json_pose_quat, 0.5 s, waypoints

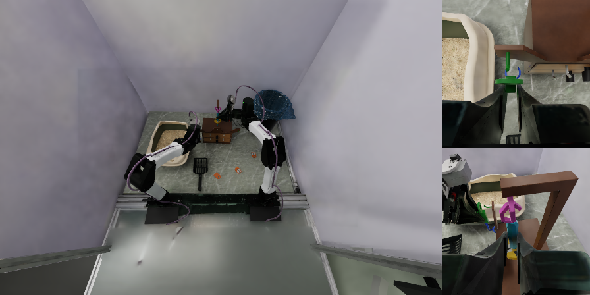R 473 -22 265, 20 97 -9, 98 -21 -1, 14. L 395 126 151, 85 -3 -53, -4 -100 0, 13. Camera -164 2 957, 50 -5 -86, -2 -100 4
{"right": {"position": [0.473, -0.022, 0.265], "rotation": [0.429, -0.575, -0.462, -0.522], "gripper": 0.014}, "left": {"position": [0.395, 0.126, 0.151], "rotation": [0.010, 0.874, -0.016, 0.485], "gripper": 0.013}}

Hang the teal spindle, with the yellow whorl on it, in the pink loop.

{"right": {"position": [0.473, -0.022, 0.263], "rotation": [0.430, -0.571, -0.464, -0.523], "gripper": 0.000}, "left": {"position": [0.397, 0.128, 0.151], "rotation": [0.003, 0.874, -0.009, 0.486], "gripper": 0.000}}
